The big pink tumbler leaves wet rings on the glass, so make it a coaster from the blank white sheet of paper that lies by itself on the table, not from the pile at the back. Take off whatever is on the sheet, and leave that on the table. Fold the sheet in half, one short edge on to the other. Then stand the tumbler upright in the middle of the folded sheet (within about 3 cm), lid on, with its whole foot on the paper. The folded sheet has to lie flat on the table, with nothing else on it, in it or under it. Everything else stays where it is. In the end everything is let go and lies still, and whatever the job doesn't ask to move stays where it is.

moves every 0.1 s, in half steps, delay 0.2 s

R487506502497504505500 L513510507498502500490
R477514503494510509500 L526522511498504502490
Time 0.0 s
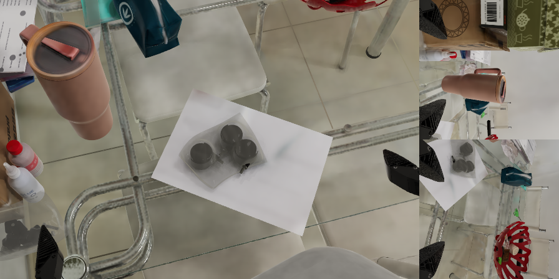C565 R576662333463560571588499547093e589651215 L437658299491525596600499509093e458635152

R454522507491518516500 L547538522489516504473e433512519
R437526510487522524500 L562552527481526504477e405518534
R431524510489520526500 L569550532480532508465
R439520510491520523500 L569550534480530506475
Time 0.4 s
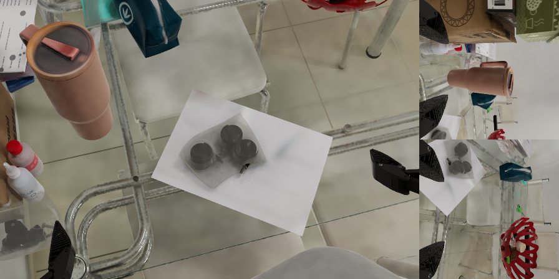C565 R571666333465561571592509538093e584653217 L443664301497530595600501503075e453637155

R450522504490520520495 L569550534480530506465
R456522503488522520495 L567548534480532506475
R453528501485524524495 L564550535478532506466
R447530500485526525500 L562550539478530508476
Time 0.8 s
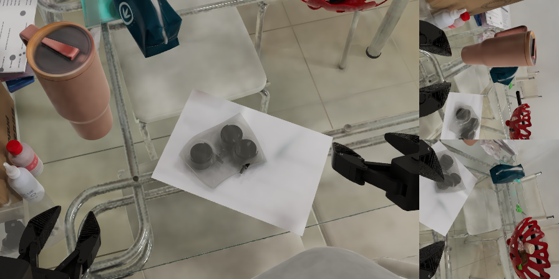C565 R559670335465560572593525526091e579654218 L456675307515545588598504481037e439643167

R437538498480528527500e511496484 L556552546480530508476
R430544494476526526500 L549556549480532506486
R414550491473524523500 L534560554480530506495
R403544495471526523500e488504508 L525560560480530508500
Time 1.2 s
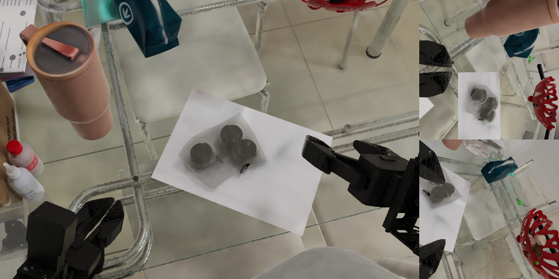C565 R548675336468562572591541506088e580654217 L468686314531559575592503460003e430648187

R386546489465524520493e486508530 L514548552482524507500
R382546488462520515493 L504536542487518505500
R370544486457516512491 L500520520493508503500
R366540485451516509494e462508596 L496508507
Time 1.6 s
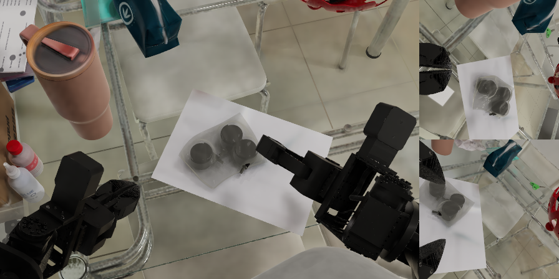C565 R531684335473573563583551477085e577654221 L473697324541569559582500443000e424648208

R371534484454514505494e467502603
R381530484459512502500
R415520489471508502500
R442510494483504503500e486492550
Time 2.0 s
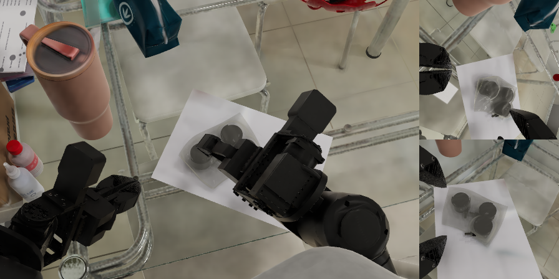C565 R507693332476589539575543450077e569656237 L473698326542571557581499441000e423647212

R478506500492502500500e501496527
R494502499
hold
hold
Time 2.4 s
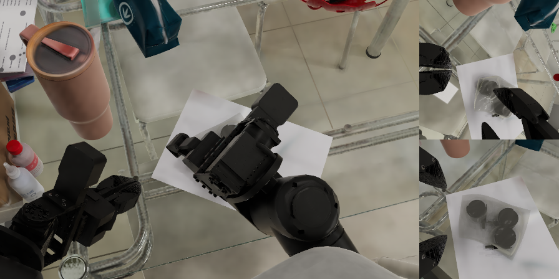C565 R497695331476592530573538443075e565655246 L473698326542571557581499441000e423647212

hold
R495512505494504499500 L507508507
R488522508488506500500 L513518517
R476540516478510500505e487486554 L530534533
R473552521471514500505e485478576 L540546545
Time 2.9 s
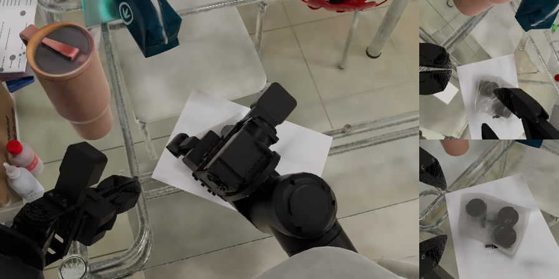C565 R497697331476593528572536441075e564654248 L473700327541571557581500442000e424647213

R482560519474512499500 L541552541
R489562514476510497500 L534550535
R493548505486506499500 L520534520
R497528505 L512520511
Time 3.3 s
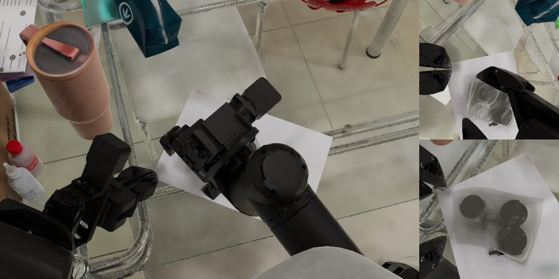C565 R493707334478597512567524429079e561651258 L480709335542571557581500442000e430649219

R507512507e528494524 L505510507
R518506512e541490531 L505508505
R537500528 L504504503
R543498531
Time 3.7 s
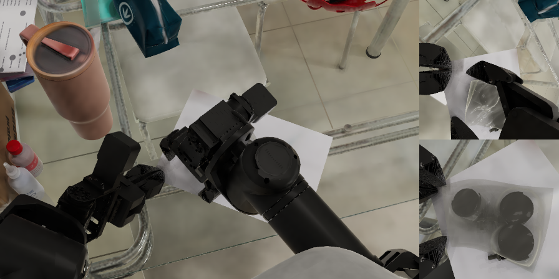C565 R493713335478597508565521427079e562649263 L482713337542571557581500441000e432649222

R539500528
R532500525e539486528
R514500511e530488524
R509500508
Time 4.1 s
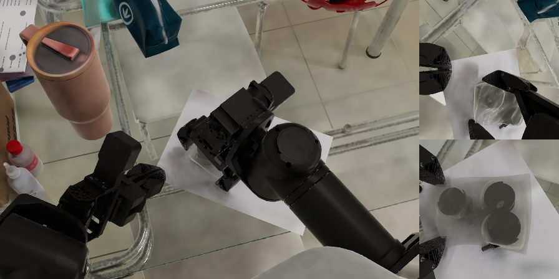C565 R500713340478597508565521427079e568648267 L482713337542570557581500441000e433649222

hold
hold
hold
hold
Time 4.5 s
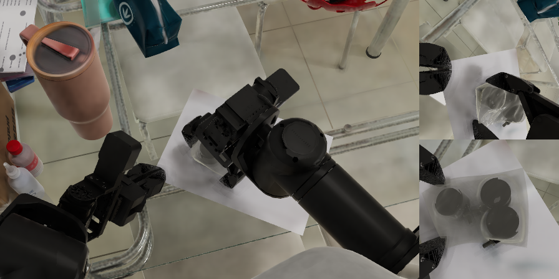C565 R502713341478597509566521428079e572647269 L482713337542570557581500441000e433650222

R507498506
R514500511
R535500528503500496500
R551500539505498495500e542478533
R565500552505498495500e549470540
R572500557506498493500
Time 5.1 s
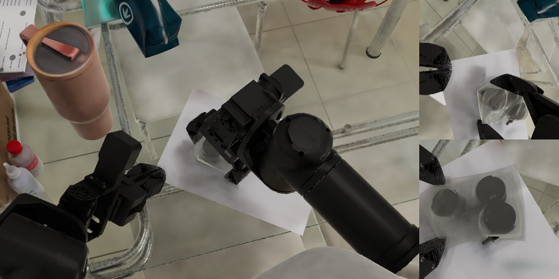C565 R505713344478597509566521428079e574645271 L482713337542570557581500441000e433649223

R570500559506498493500
R567500561506498493500
R567498562505500495500
R567498564505500495500
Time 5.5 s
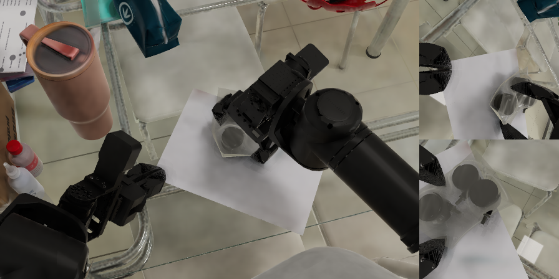C565 R518713354482598512569521430079e581640278 L482713337542570557581500441000e433649223

R566500566506498493500
R566500566506498493500
R559498561505500495500
R554498556503500495500
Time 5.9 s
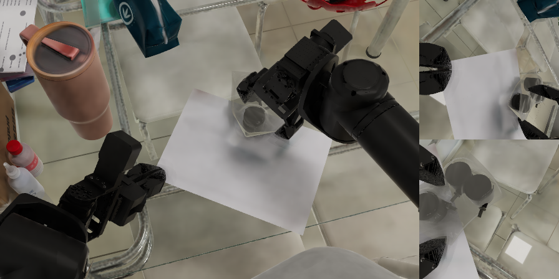C565 R530713367485598516570521432079e583634284 L482713337542570557581500441000e433650223

R547500540503500495500
R537500528
R520504512
R511502504
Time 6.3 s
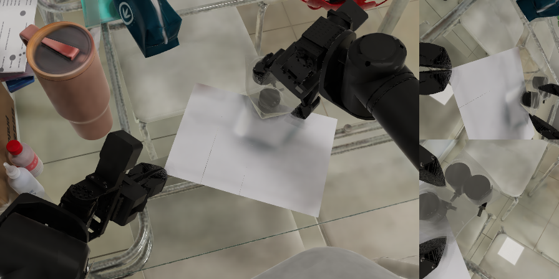C565 R538712376487597518571522433079e582629290 L482713337542570557581499441000e433650223

R504502499
R502502498
R504502499
R504502499
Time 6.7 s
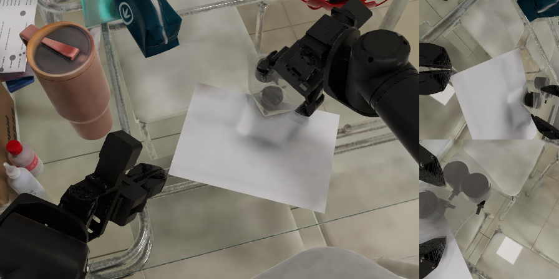C565 R539713377487597518571522433079e582628290 L482713337542570557581499441000e433650223

hold
hold
hold
hold
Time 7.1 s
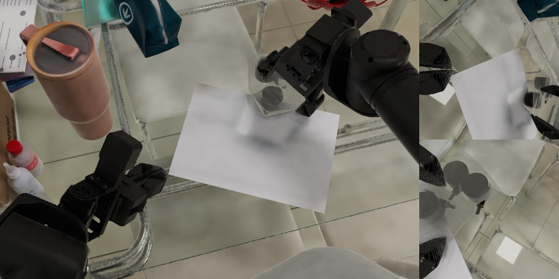C565 R540713377488598518571522433079e582628290 L482713337542570557581499441000e433650223

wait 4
L516486501
L530470502
L567472510
L598478518
L595500513
L572518508
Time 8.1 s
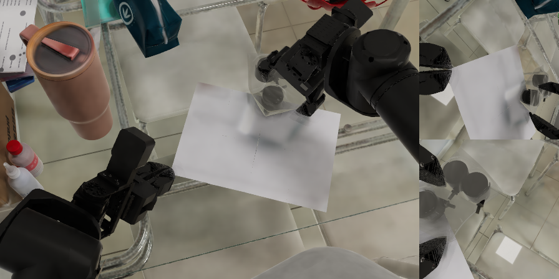C565 R540713377488598518571522433080e582628290 L489711338540572557582500442000e437650224

L534522505
L518516500e493494513
R502502509503500496500 L508510500e484492511
R505500517506500493500 L500506500
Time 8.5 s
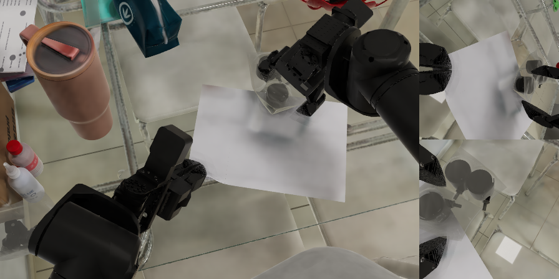C565 R540712377488598518571521433080e582628291 L501712340542570558581500442000e444651227

R512498541515502487500 L500504498
R520498561522502484500 L498504498
R519496565522500482500 L498504498
R525492570522502480500 L498504498
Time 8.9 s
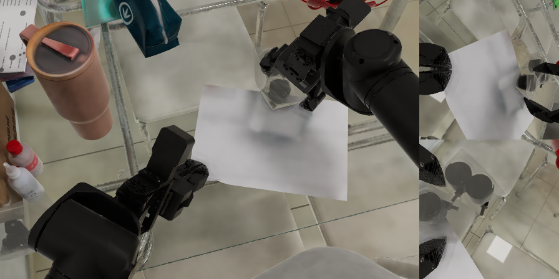C565 R542713382494597525573521435080e580627292 L501713340542570558581500441000e442651229

R518492553517502485500 Le486494507
R511494535512502490500 L498504498e484492509
R512496521505502495500 L496504499
R502496509
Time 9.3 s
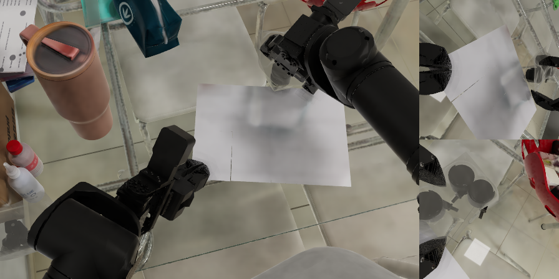C565 R545713393505593537575521437080e574624294 L502713340542570558581499442000e441650229

R495496503
R498496502
R498496502
R497496504
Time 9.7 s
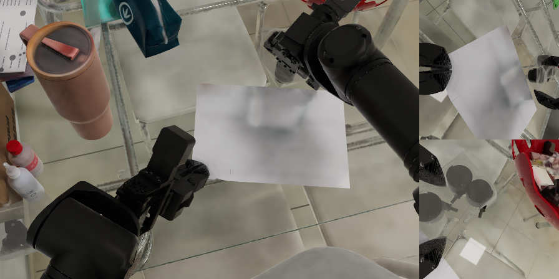C565 R547713395507592538575521437080e573623295 L502713340542570557581500441000e440650230

hold
hold
hold
hold
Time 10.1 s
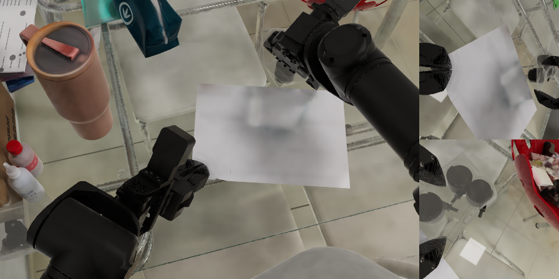C565 R547713395507592538575521437080e573623295 L502713340542570557581500441000e440650230

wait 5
R499492496 L491502494
R498482489 L482502490
R498460477502498500500 L461502480
R499444465 L444502472
R486438456505486497500 L433504466
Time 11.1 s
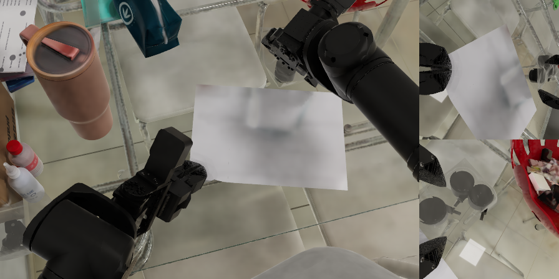C565 R546709394507592539575521438080e577624294 L500713339542570557581500441000e438650228

R476442448509476494500 L431504466
R468454438510472490500 L433504466
R462466433510470490500 L435502467
R468478447506476493500 L452502474
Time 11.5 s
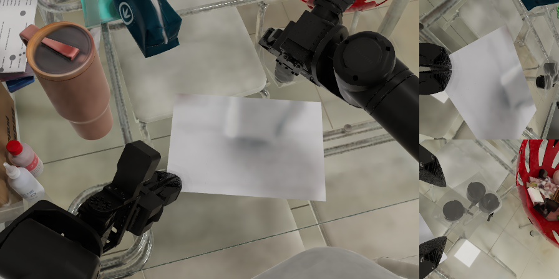C565 R542696386505590544582521447080e589629288 L488713333542570558581500441000e430649221

R481488462503486495500 L467502481
R494496480503494496500e505510487 L486502489
R500502490 L495502495
R505506495
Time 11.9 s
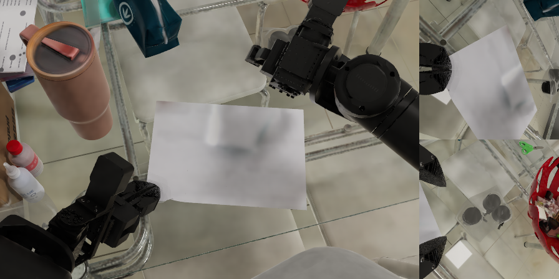C565 R536691377503587549589520460080e595630284 L479713329542570558581500441000e425647216

R502502498
R502504498
R502504498
hold
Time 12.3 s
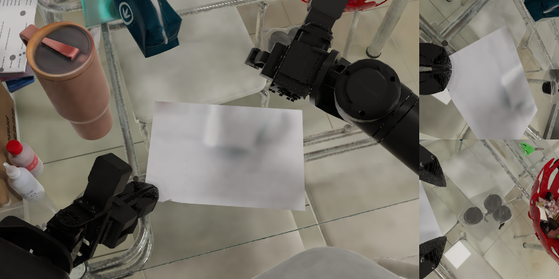C565 R537691377503587549590520460080e595631283 L479713329542570558581500441000e424647216

hold
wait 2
R487500491500498500500 L500486498502496500500
R475500483500496500500 L498470498506490499500
R440500463500490500490 L487440493515472495500
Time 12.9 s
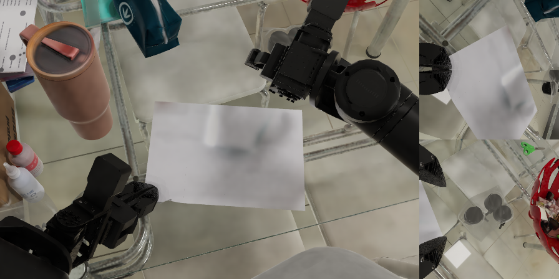C565 R537691376503587549590519460080e594632283 L479713328541570558581500442000e424647214

R417500447500486500490 L479414492524456493500
R395500432500480500483 L468414477528450491500
R392500429500480498487 L458424467529448489500
R390500429500480498483 L447434461529448489500
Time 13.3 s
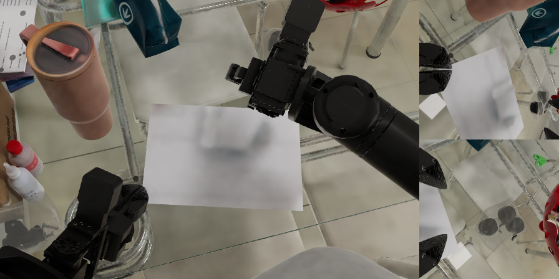C565 R525691368500587549593519467072e591634282 L473703326526564573592505462000e428649202

R388500428500480500488 L445436460529448489500
R390500429500480500483 L443440458526448491500
R390500429500480498488 L443442458526448491500
R395500434500482498484e436514491 L457452469516470491500
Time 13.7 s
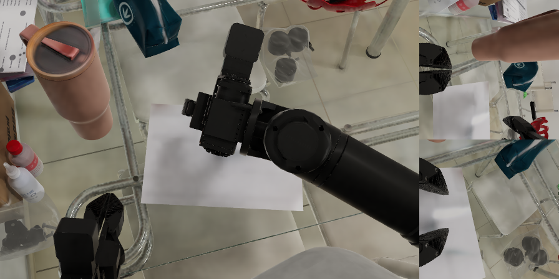C565 R503692354495587549596517480053e582638281 L461692318498547588600505499000e439649181

R402496439500482498489e438510492 L470466478505492495500
R431498456500488500490 L478468496
R455500472500492500495 L491478504
R483500493 L501484506
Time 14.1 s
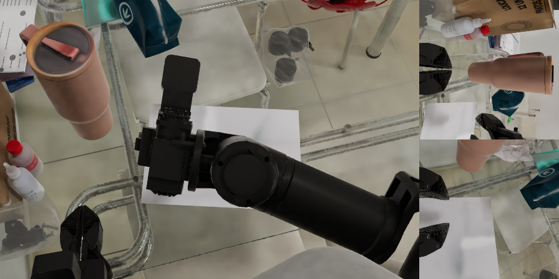C565 R483692341490587548598516492037e571640279 L453686311484541590599501517000e445647170

R494498499e500492510 L503484507
Re504492509 L502484509e491500504
R502498502 L500486508e491500504
R500498502 L501488506
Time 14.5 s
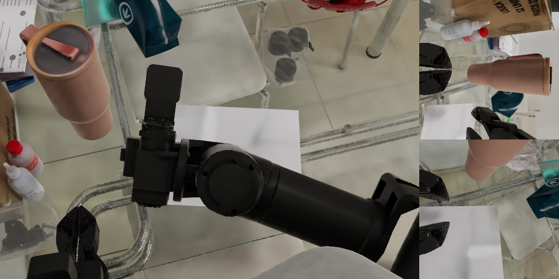C565 R480692339489587547599516494034e568640279 L453685311484541590599501517000e444646170

L502492502
L502494502
hold
hold
